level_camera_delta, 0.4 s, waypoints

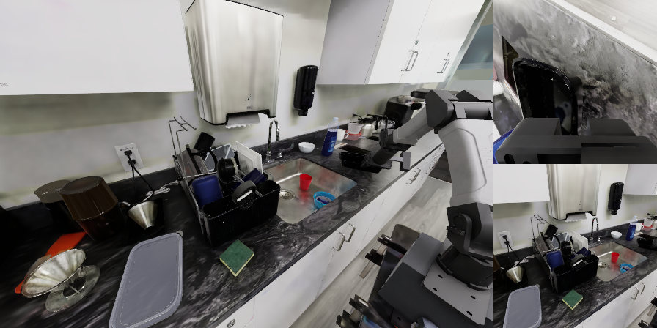R 627 404 738, 29 78 55, -38 62 -69, 5. Camera 620, -1 47 88, 100 1 0

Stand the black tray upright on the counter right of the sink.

R505541491494502501495
